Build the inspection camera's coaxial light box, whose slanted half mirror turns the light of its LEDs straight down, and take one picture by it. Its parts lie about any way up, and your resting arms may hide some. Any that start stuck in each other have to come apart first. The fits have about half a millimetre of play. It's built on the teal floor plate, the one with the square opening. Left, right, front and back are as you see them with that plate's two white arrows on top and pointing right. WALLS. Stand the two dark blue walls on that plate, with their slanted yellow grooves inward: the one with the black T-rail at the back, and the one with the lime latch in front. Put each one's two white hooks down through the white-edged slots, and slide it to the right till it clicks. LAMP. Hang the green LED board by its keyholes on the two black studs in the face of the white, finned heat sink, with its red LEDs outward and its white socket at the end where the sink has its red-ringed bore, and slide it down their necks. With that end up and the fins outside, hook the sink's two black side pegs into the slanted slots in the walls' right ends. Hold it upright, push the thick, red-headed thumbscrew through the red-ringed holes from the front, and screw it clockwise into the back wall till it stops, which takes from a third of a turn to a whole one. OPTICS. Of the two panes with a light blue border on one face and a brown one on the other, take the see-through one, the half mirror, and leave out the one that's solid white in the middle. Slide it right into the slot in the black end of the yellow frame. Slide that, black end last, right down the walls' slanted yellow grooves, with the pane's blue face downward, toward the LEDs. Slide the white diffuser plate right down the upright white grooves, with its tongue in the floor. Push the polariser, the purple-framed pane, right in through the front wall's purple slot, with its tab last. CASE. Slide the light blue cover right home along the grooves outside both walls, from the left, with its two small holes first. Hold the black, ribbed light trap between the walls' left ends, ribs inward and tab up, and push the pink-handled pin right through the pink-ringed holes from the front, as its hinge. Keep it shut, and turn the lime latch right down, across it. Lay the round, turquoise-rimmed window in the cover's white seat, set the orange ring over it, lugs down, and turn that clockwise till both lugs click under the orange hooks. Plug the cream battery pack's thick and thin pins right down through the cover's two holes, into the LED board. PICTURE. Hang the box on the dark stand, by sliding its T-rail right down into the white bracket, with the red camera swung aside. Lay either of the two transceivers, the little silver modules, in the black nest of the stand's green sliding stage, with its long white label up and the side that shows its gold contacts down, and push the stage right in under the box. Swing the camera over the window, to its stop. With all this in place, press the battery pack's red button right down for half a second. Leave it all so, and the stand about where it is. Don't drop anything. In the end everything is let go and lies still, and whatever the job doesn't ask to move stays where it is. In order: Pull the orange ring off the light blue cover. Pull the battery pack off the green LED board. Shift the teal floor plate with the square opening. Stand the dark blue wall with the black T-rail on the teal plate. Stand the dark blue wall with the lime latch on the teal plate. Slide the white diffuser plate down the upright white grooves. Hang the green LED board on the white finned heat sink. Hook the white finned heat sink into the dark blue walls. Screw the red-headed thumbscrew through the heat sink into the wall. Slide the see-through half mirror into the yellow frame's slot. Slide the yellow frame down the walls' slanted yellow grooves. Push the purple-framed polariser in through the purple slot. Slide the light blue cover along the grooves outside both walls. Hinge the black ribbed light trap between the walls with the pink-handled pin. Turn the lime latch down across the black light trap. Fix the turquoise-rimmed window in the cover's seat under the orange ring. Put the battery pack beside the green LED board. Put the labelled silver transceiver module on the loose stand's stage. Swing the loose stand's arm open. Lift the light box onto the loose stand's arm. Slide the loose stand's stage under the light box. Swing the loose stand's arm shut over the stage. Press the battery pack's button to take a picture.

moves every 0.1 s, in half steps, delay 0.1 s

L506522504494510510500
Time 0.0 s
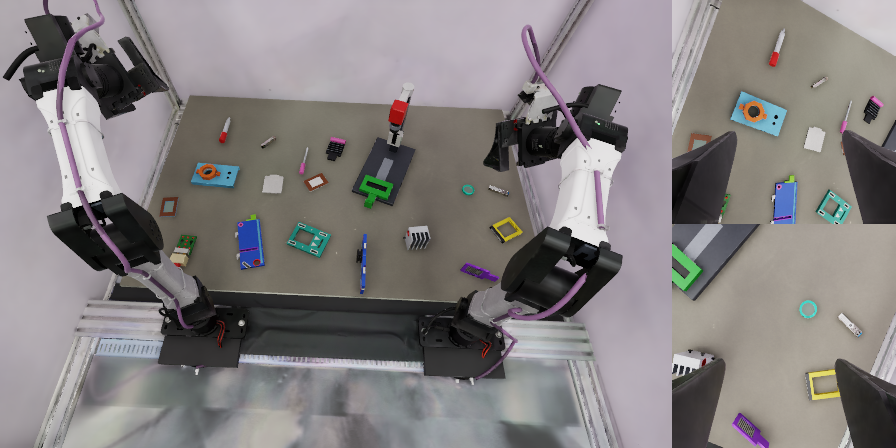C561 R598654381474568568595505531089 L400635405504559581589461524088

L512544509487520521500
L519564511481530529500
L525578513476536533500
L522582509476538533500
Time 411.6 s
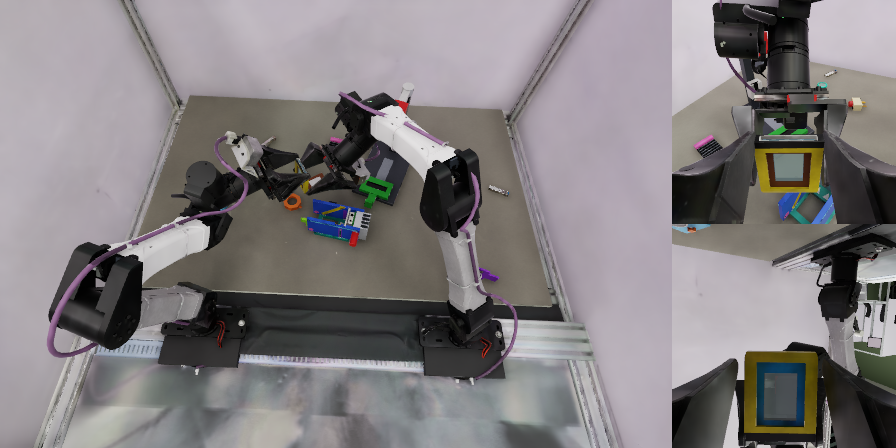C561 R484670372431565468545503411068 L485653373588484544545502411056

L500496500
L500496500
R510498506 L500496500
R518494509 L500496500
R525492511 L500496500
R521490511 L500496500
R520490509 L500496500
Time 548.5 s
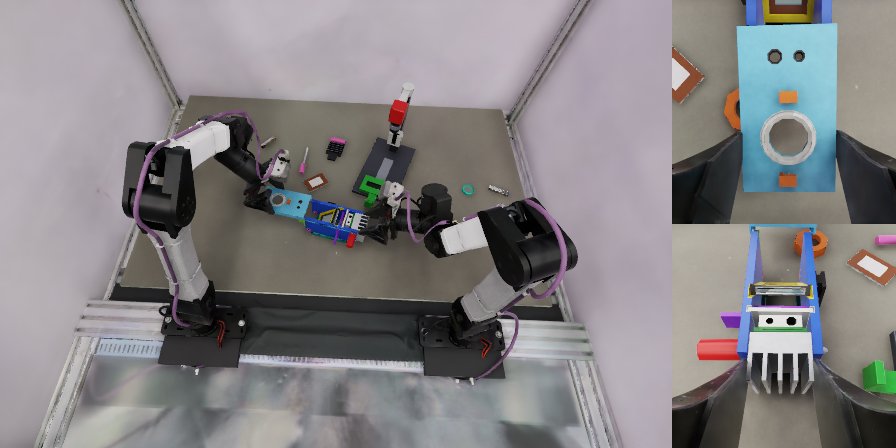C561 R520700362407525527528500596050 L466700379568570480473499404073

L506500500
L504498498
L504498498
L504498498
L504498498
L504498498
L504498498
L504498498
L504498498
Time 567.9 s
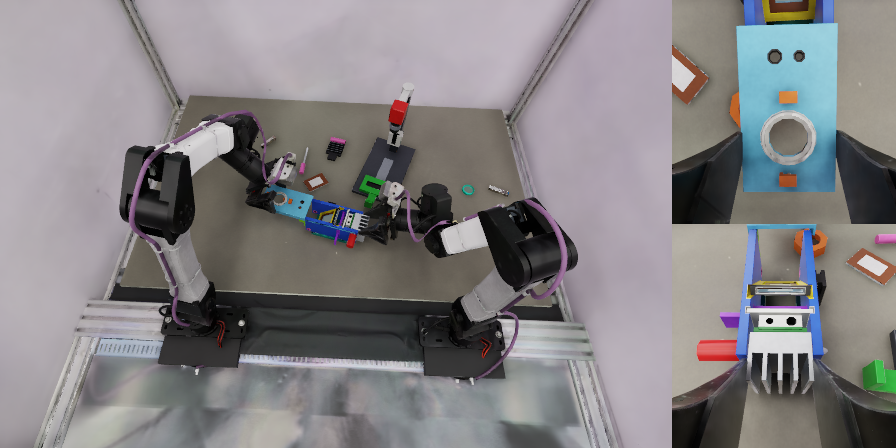C561 R520700362407526527528500596050 L467698379563576483471503404073

L521502481486498495490
L521502483488498495490
L521502483488498493490
L521502483488498493490
L521502483488498493490
L521502483488498493490
L521502483488498493490
L521502483488498493490
L521502483488498493490
L517500483486498493490
L515500485484498491490
L513498485482498491490
L511496487481498489490
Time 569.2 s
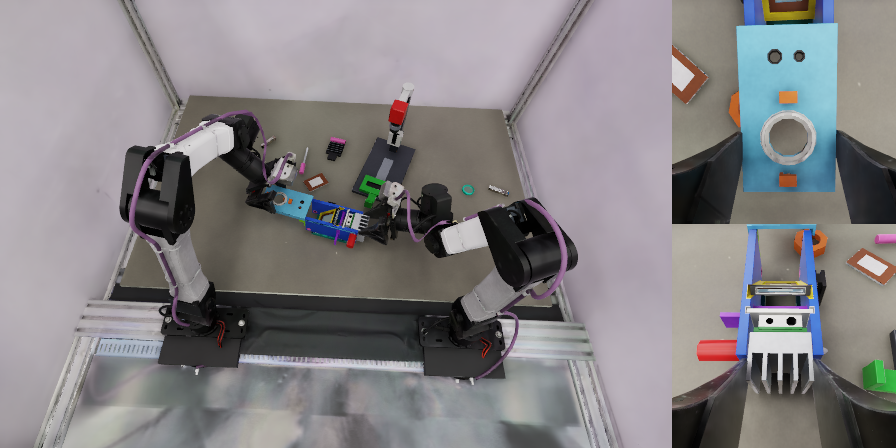C561 R520700362407526527528500596050 L467698379563576483471502404073

L509496488479498489490
L508494490479498487490
L508494490481498487490
L502496492486498491490
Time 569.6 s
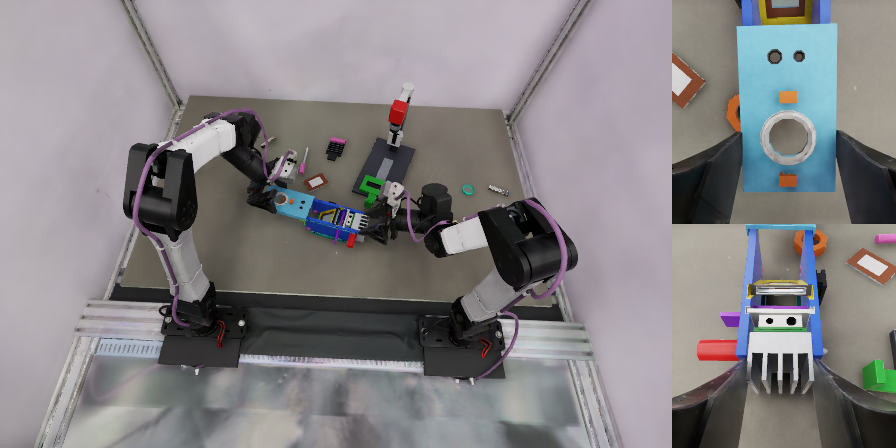C561 R520700362407526527528500596050 L468698378564574479470498405073

L500494492488496493490
L498494490488496493490
L498496490488496493490
L498496492488496493490
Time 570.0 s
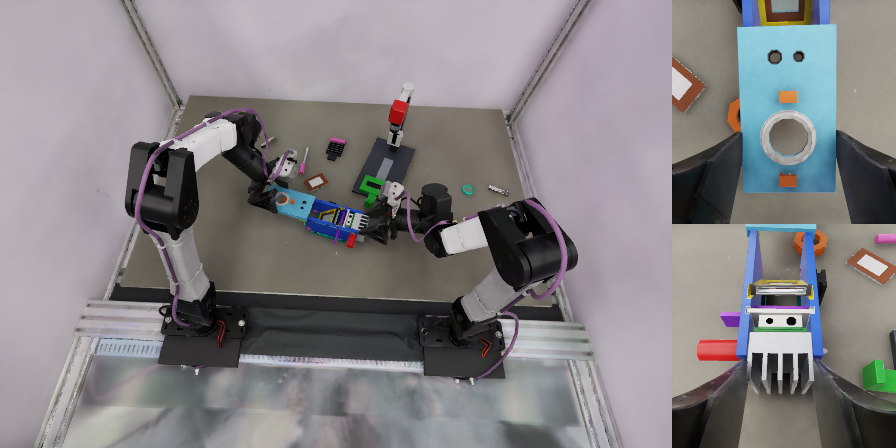C561 R520700362407526527528500596050 L469698378565573478470498405073

L496496490488496495490
L496496492490494494490
L496496490490494496490
L498496490492496498490
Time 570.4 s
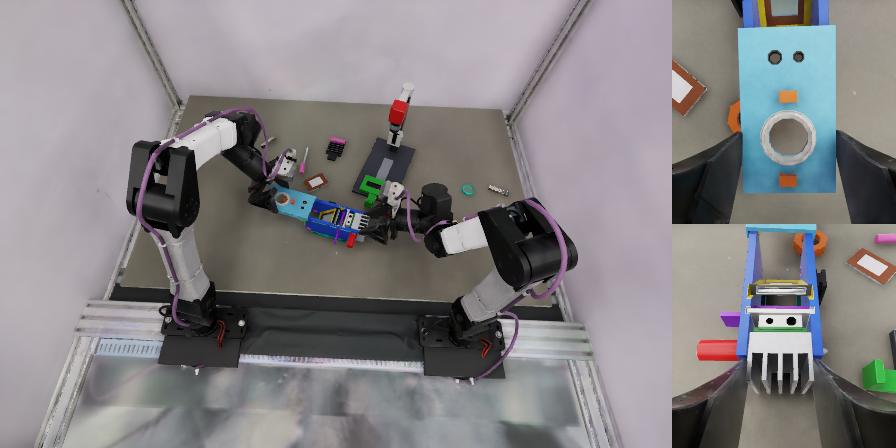C561 R520700362407526527528500596050 L469698378567571477470498405073

L498500490492496500490
L498500490494498500490
L496502492494498502490
L496502492494498502490
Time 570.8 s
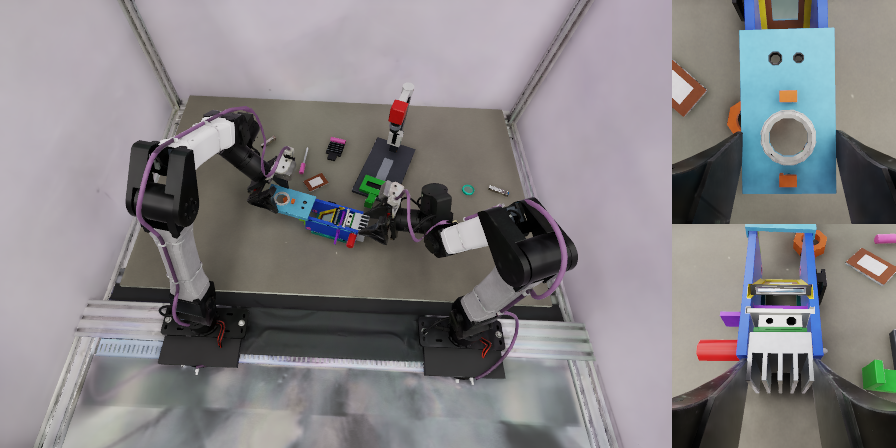C561 R520700362407526527528500596050 L469697378568570477471497404073

L496504492496498504490
L496504494
L496504494
L500504494
L506504492
L510506492498498502490
L516506489
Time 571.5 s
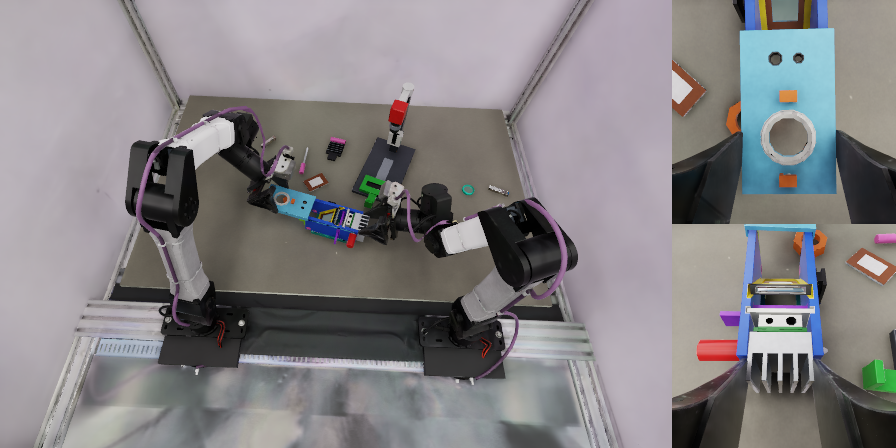C561 R520700362407526527528500596050 L469697378568569477471496404073

L520506489
L525506487502500500490
L524506489
L524506489
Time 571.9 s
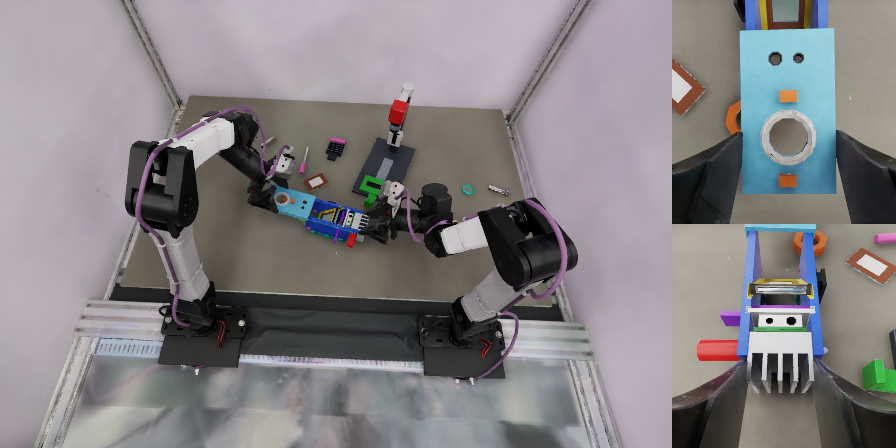C561 R520700362407525527528501596049 L469697378569569478473496404073

L524506491
L524506491
L524506491
L524506491
L524506491
L524506491
L524506491
L524506491
L524506491
L524506491
L524506491
L522506491
L522506491506504500490
L522506493508506498490
L520508493510506498490
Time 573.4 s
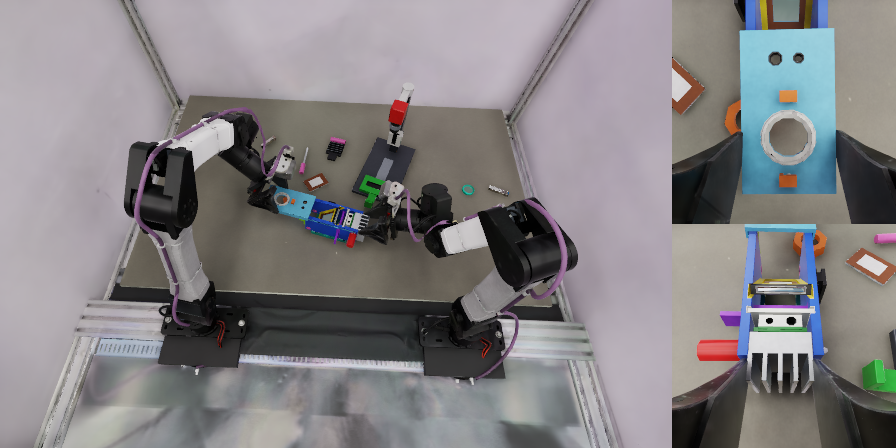C561 R520700362407525527528500596049 L469697378569569478474496404073

L520506495512508497490
L516506497512508497490
L512504499510506498490
L510502500510506500490
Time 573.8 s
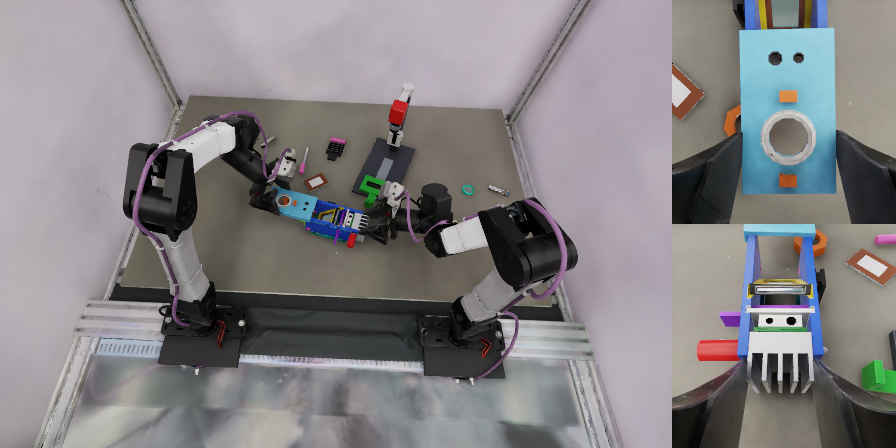C561 R520700362407526527528499596049 L470698377569569479473497404073

L508502502510506500490
L508502502510506500490
L506502502508506500490
L500500504508504500490
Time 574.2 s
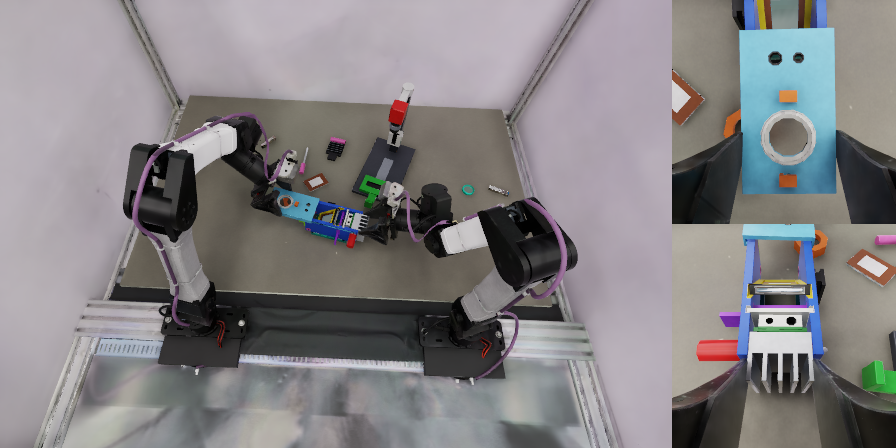C561 R520700362407526526527499596049 L472698376570568478471498404073

L494498506508502502490
L492498508508502502490
L490498508508502502490
L492498508508502502490
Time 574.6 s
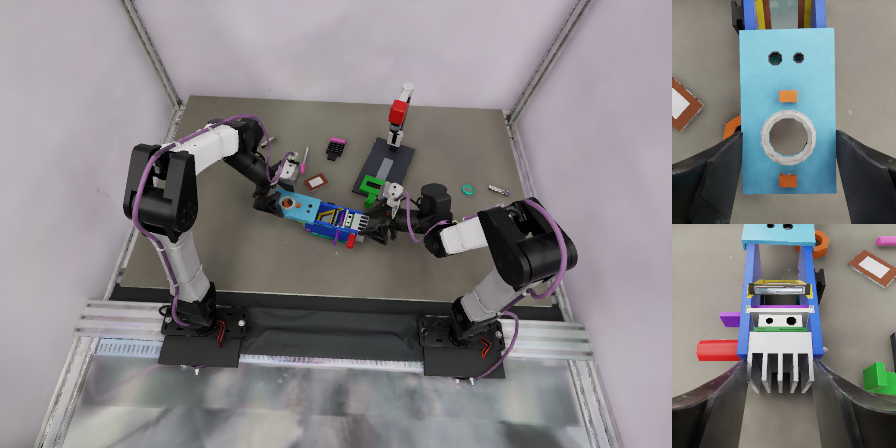C561 R520700362407526526527499596049 L473698376570568478471499404073

L492498508506502502490
L492498508506502502490
L492498508506500504490
L492498508
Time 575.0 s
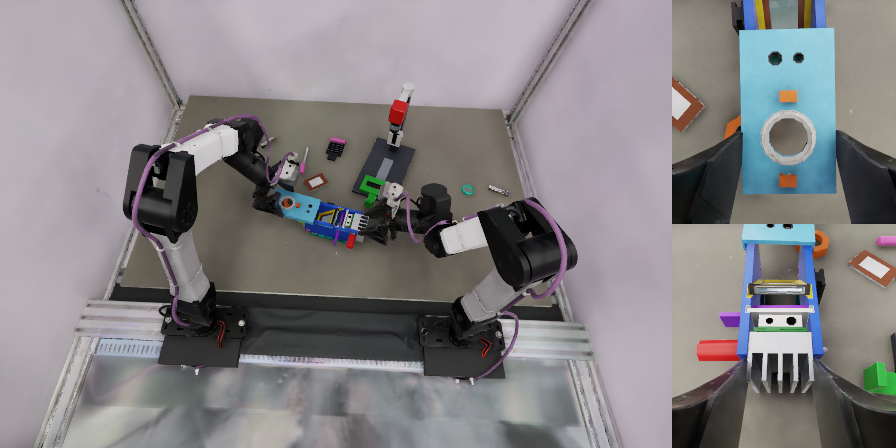C561 R520700362407526526527499596049 L473698376570568478470500405073

L500500506
L508500504
L516500501
L524500501
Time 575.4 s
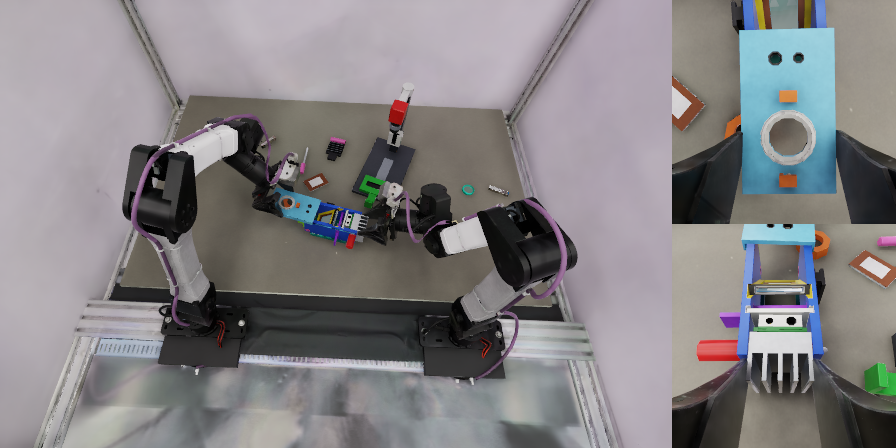C561 R520700362407525526527499596049 L472698376569570479470501405073

L528502499
L532502498
L532504500
L536504500
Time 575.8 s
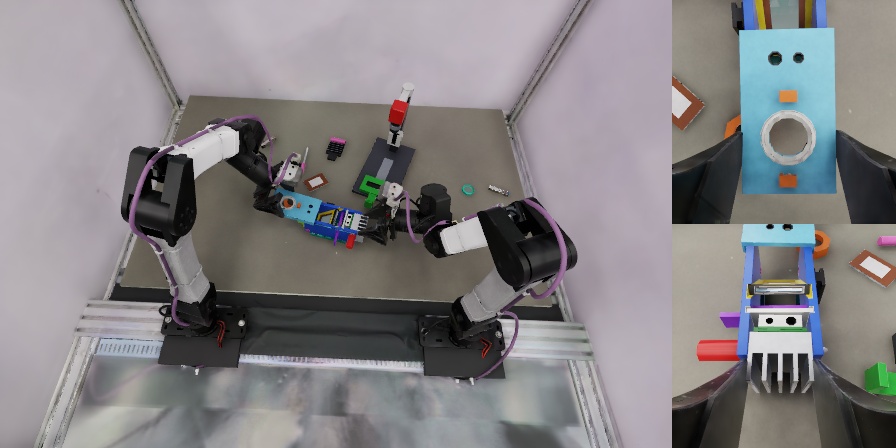C561 R520700362407526526527500596049 L473698375568571480471500404073

L542504498
L544504498502502494490
L540504498502502494490
L530502501500502494490
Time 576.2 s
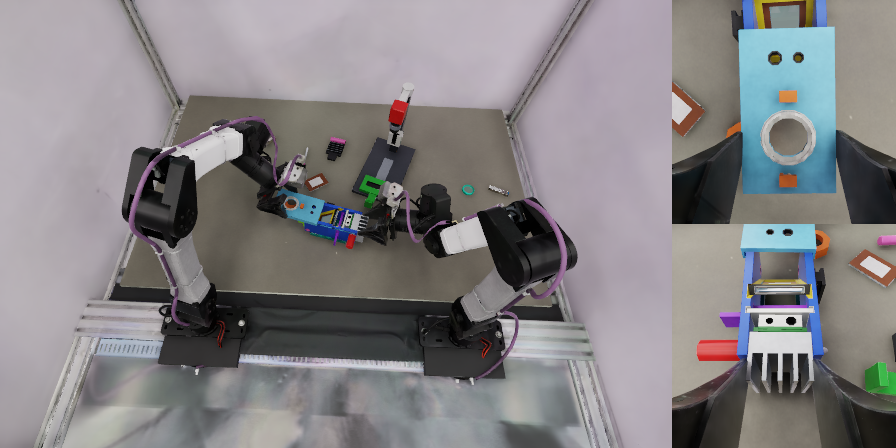C561 R520700362407526526527500596049 L476698375567571480471500404073

L522502503
L522502503
L522502503
L522502503
L520502503
L516502503
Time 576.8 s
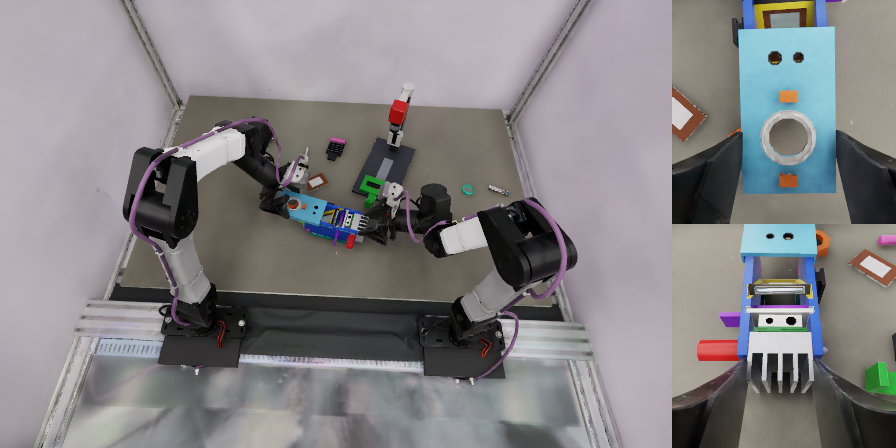C561 R520700362407526526527500596049 L477698375567571480470501405073

L512502503
L510502504
L508502504
L508502504
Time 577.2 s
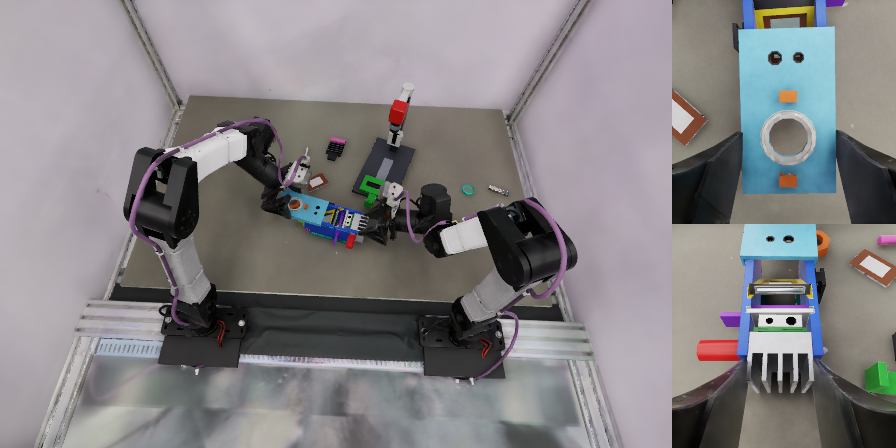C561 R520700362407526526527500596049 L478698374567571479470501405073

L506502504
L502500504
L500498504
L498498504
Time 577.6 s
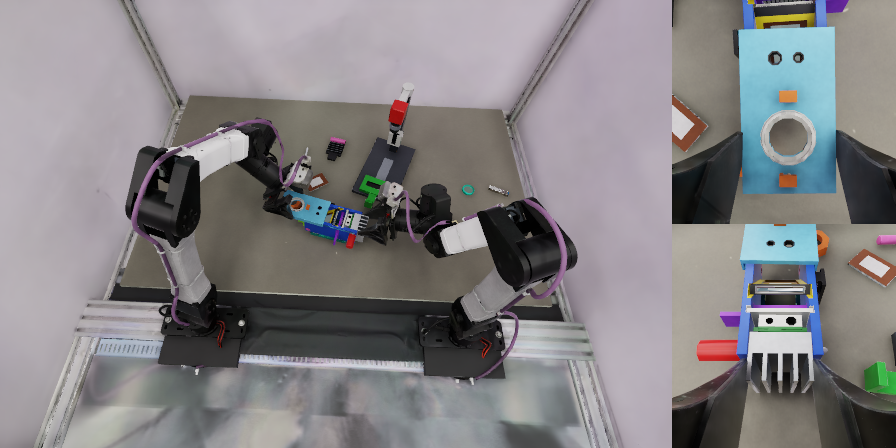C561 R520700362407526526527500596049 L479699374568570479470500405073

L498498504
L498498504
L498498504
L498498504
L498498504
L498498502
L498498502
L508498500
L518498497
L528498495
L536498490
L539500488
L539500488
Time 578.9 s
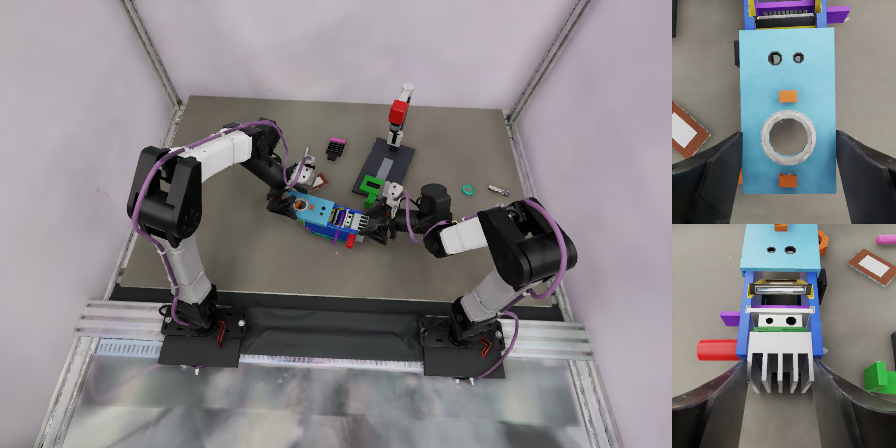C561 R520700362407526527528500596049 L483698374569569478469501405073

L537502486
L537504486
L535504486
L535506486
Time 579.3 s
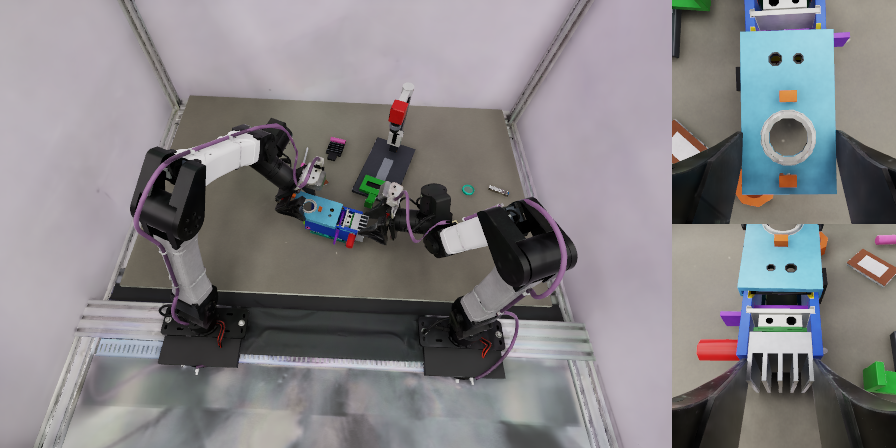C561 R520700362407526527528499596049 L488698373569569478469501405073

L533506486
L535506486
L533506488
L529506489
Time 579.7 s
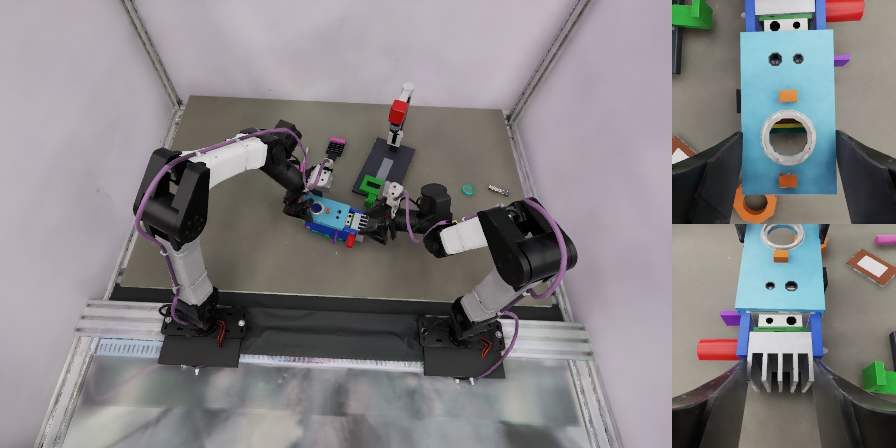C561 R520700362407526527528499596050 L493698371569569478469501405073

L526506491
L524506491
L524506491
L526506491
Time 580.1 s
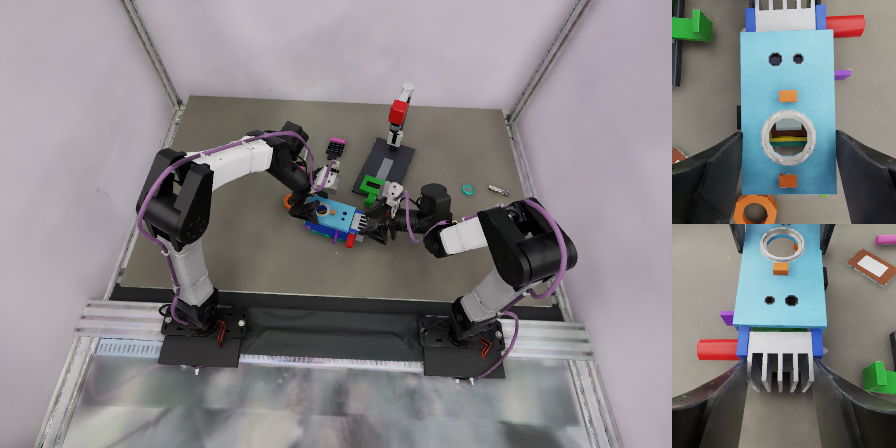C561 R520700362407526527528500596050 L496698370569569478469500405073

L522506493
L518504495
L512504495
L508504498
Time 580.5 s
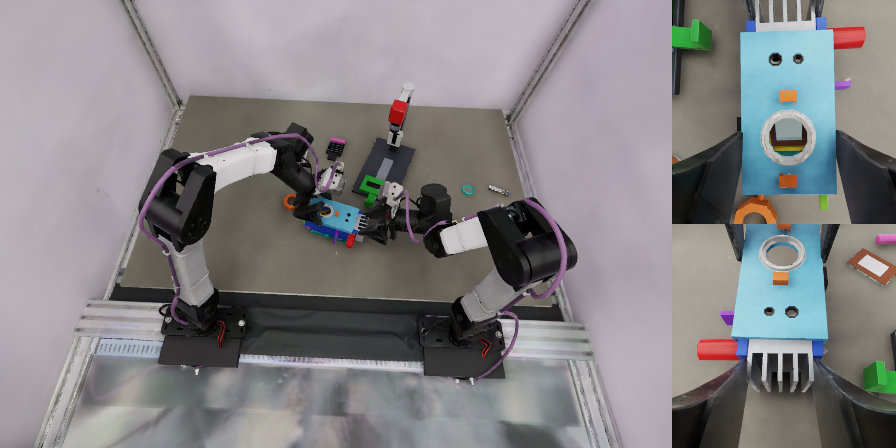C561 R520700362407526527528500596050 L498699370569569478469500405073

L506504498
L506504498
L506504498
hold
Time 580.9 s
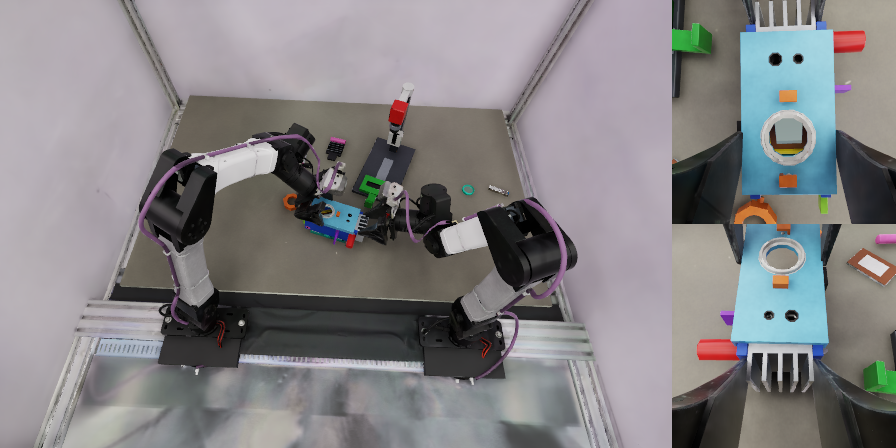C561 R520700362407526527528500596050 L500699369569569478470500405073

L496502502
L496502502
L496502502
L496502502
L496502502
L496502502
L496502502
L496502502
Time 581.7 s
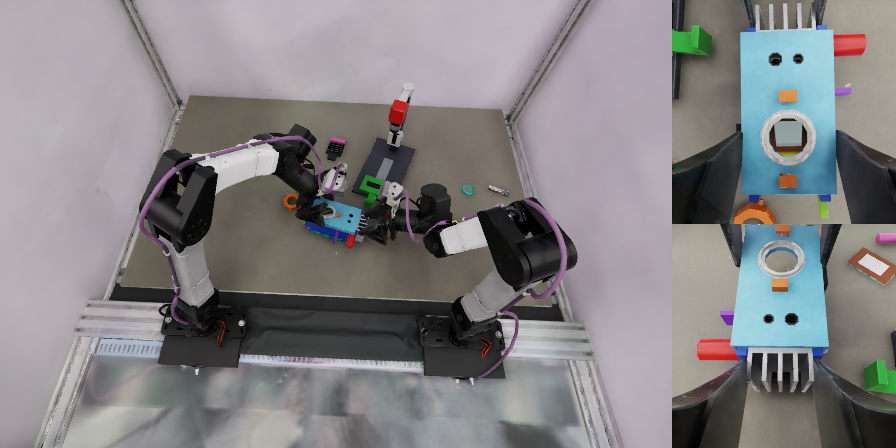C561 R520700362407526527528500596050 L500699369569569478470500405073

L496502502
R500498500500500500517 L496502502502500502516
R500498500500500500517 L496502502502500502516
R500498500500500500515 L496500502502498502514
L490500510
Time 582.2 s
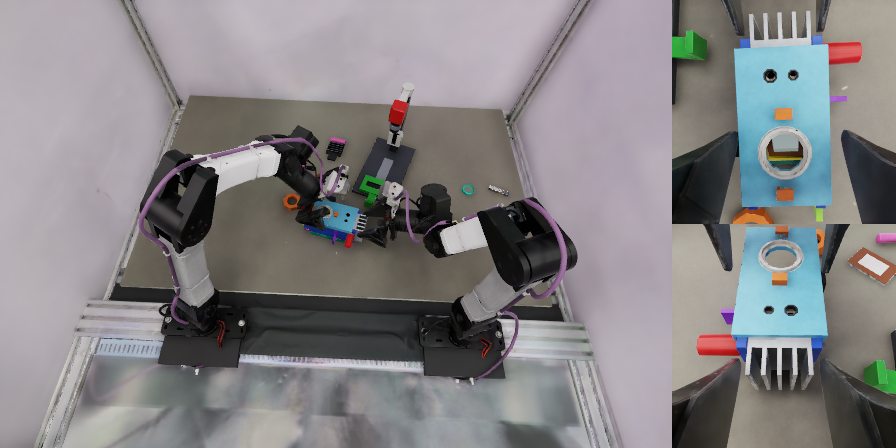C561 R520700362407526527528500596065 L501699367568569477468500405087

L489498515
L491496514
L493496512
L494498510
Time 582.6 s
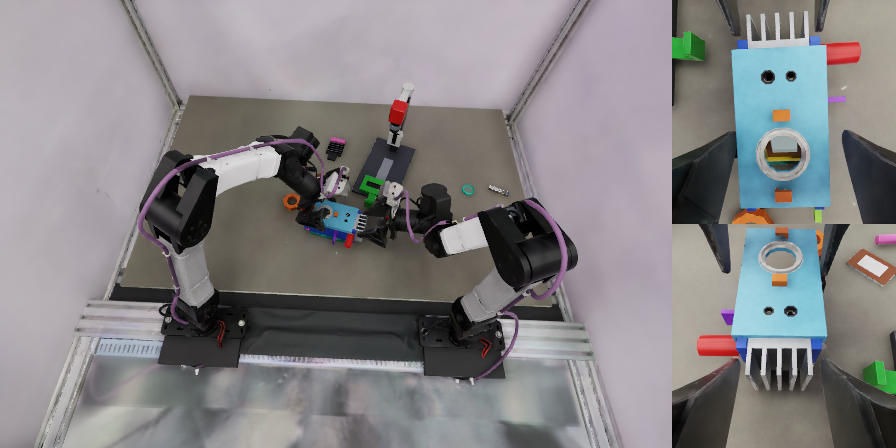C561 R520700362407526527528500596065 L500699368568570478469501405087

L496498508
L498498504
hold
hold
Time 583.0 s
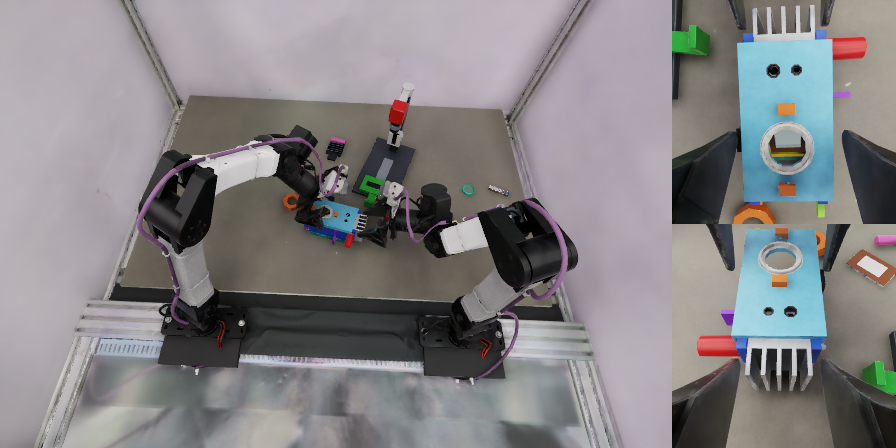C561 R520700362407526527528500596065 L500699369568570479470501405087

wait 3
R512490495 L500480500
R526478493 L500462500
R536464490 L500444502
R539460486 L502430502
R531460487494498498500 L500422500
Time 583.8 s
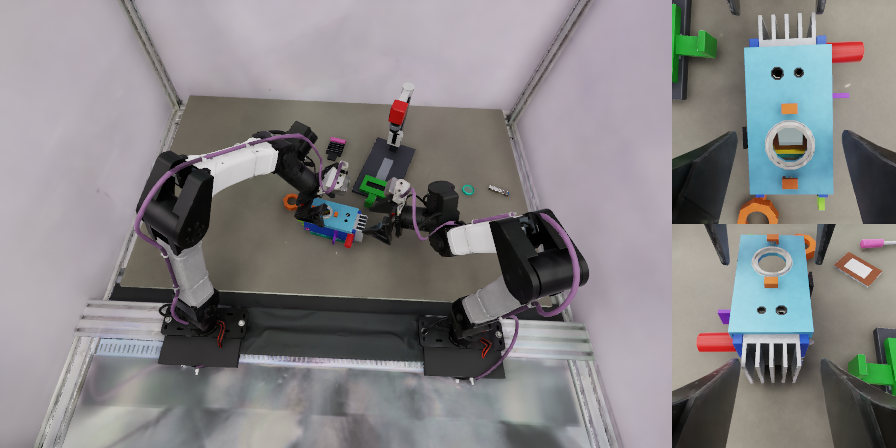C561 R525694363408525531531496595065 L500693370569569481470503405087

R526460491488498499500 L496424494494500502500
R522480509484508495500 L494422504492494508500
R525500523480516493500 L495420516493486512500
R519520517480514493500 L493444514493486512500
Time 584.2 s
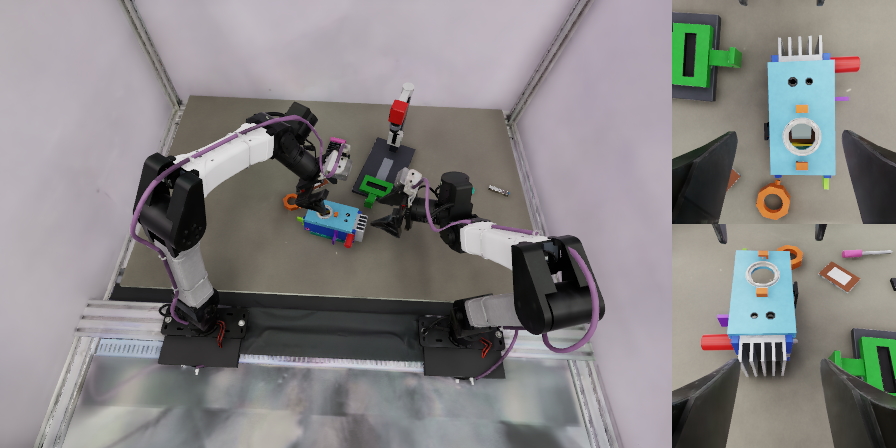C561 R528687364409526533534497594065 L502679373570569484472506404087

R515524511482512495500 L493494530493478516500
R508520506486508497500 L494546544489470521500
R504516506488506499500 L496556546489470521500
R504512506490504500500 L505564568493464518500
